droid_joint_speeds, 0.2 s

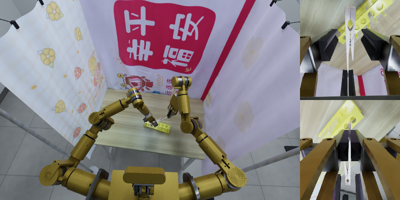R joints -4 109 128 -38 147 -119 -106, 484 -166 255, -10 18 -98, -87 -49 0, 3. L joints -15 103 -13 -36 91 -89 -6, 428 -56 250, 16 -29 -94, 87 49 0, 39. Camera -109 -7 1358, 55 0 -83, 3 -100 2

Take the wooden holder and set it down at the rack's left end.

[0.00, 0.00, 0.00, 0.00, 0.00, 0.00, 0.00, 1.00, 0.01, 0.00, 0.00, -0.01, 0.00, 0.01, -0.01, 0.57]
